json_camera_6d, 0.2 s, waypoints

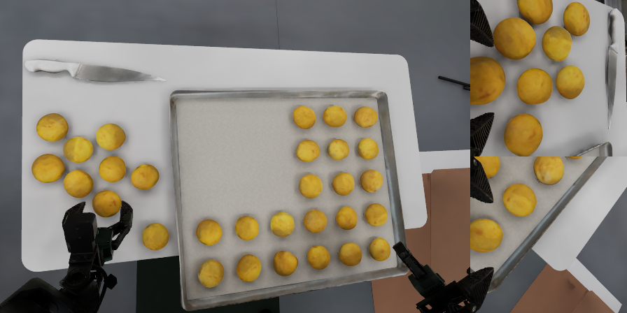R 476 268 838, 14 -25 96, 70 71 8, 83. L -325 109 752, -19 -55 81, 97 0 23, 84. Camera 857, 23 -11 -97
{"right": {"position": [0.476, 0.268, 0.838], "rotation": [0.698, -0.661, -0.275, 0.702, 0.707, 0.083], "gripper": 0.083}, "left": {"position": [-0.325, 0.109, 0.752], "rotation": [0.129, -0.832, -0.539, 0.974, 0.004, 0.226], "gripper": 0.084}}

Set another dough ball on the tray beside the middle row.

{"right": {"position": [0.476, 0.268, 0.838], "rotation": [0.698, -0.661, -0.275, 0.702, 0.707, 0.083], "gripper": 0.083}, "left": {"position": [-0.330, 0.117, 0.777], "rotation": [0.127, -0.837, -0.532, 0.974, 0.004, 0.226], "gripper": 0.083}}
